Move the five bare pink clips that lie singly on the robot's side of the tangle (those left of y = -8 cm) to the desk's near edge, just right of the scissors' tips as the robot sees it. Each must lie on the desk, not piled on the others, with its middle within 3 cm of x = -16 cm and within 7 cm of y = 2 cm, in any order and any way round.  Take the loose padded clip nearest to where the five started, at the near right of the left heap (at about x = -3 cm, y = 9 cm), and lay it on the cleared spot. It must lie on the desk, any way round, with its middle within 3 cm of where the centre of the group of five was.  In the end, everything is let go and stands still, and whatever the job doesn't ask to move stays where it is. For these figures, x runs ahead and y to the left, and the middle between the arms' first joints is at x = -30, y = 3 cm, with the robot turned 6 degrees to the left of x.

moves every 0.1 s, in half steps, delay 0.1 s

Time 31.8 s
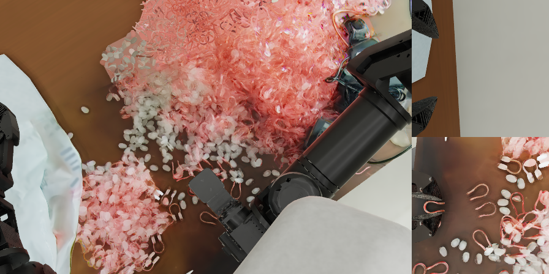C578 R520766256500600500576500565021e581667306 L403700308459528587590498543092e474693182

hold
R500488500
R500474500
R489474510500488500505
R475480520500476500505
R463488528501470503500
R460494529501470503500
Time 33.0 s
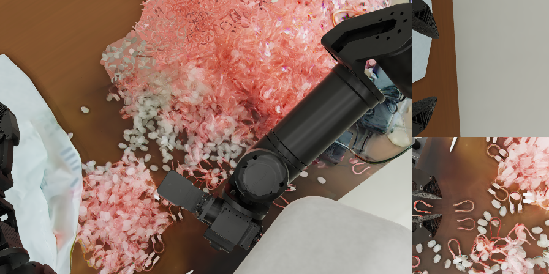C578 R512762260501600499552500586025e570660311 L403700308459528587590498543092e474693182

R487500513502490501500
R488504511500488500500
R487506513500486500500
R487506513502486501500
R488504511502490501500
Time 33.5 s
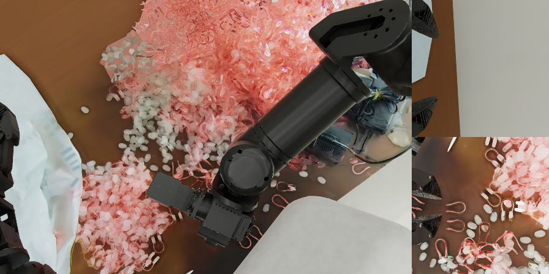C578 R509763262500600499541501591025e566657311 L403700308459528587590498543092e474693182

R493500507
R496498507
R498498503
hold
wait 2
R492506505
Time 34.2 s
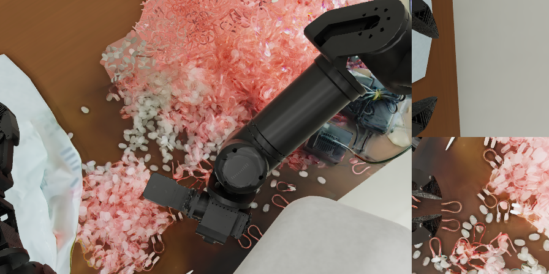C578 R508763263500600500539500592025e564657311 L403700308459528587590498543092e474693182

R486514507
R490510505
R496510502
R500514500
R503512499500498500485
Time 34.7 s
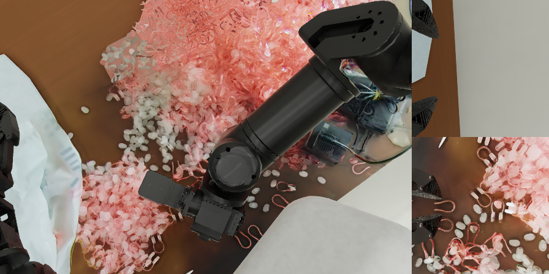C578 R506766264500600500539500592025e562657311 L403700308459528587590498543092e474693182

R504506498500498500485
R502502497500500500488
R502500497500500500494
R502500497500500500494
R501500498500500500494
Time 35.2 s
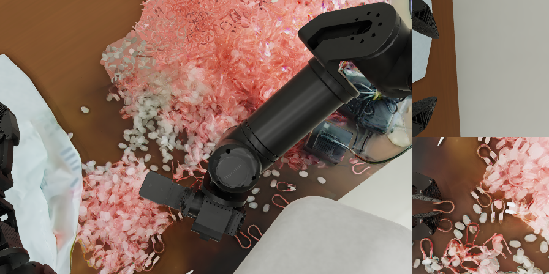C578 R506766264500600500538500592016e562657311 L403700308459528587590498543092e474693182

R500486500
R500472500
R496478502
R497490505
R500498504
